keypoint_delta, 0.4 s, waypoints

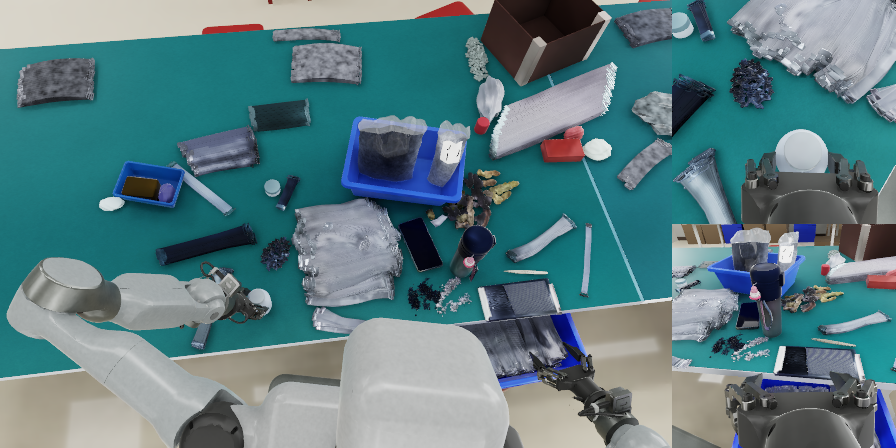R 533 1204 278, -22 59 78, 96 1 27, 89. L -188 1334 437, 32 89 33, 72 0 -70, 64. Camera 1384, 2 89 45, 100 -2 0

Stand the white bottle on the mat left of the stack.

L500509498493500506513500492
